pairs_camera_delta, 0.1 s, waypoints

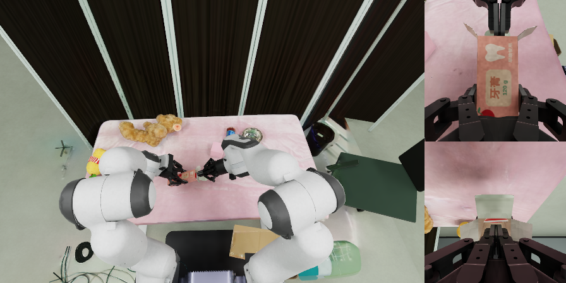R -57 162 1128, -84 33 43, 3 82 -57, 1. L -142 185 1160, 72 38 58, 3 82 -57, 43. Camera 1197, 2 -57 -82

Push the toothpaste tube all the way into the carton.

R: position x=-11 y=+3 z=+8 rotation rx=+0.3 ry=+0.3 rz=+0.3 grip=-1 | L: position x=+0 y=+0 z=+0 rotation rx=+0.0 ry=-0.7 rz=+0.1 grip=-40
